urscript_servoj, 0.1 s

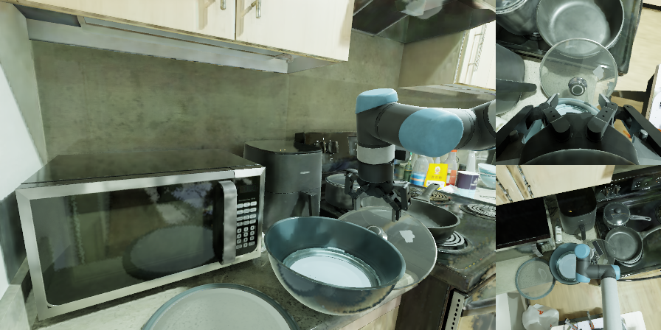R joints -194 -84 107 -122 -106 60, 541 -65 172, 8 -31 -95, -96 -26 0, 85. Camera 171 486 407, 88 -44 -21, -44 -90 3
servoj([-3.3803, -1.4701, 1.8706, -2.1321, -1.8541, 1.0413])
rq_move(0)

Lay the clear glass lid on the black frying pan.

servoj([-3.3775, -1.4610, 1.8753, -2.1403, -1.8567, 1.0464])
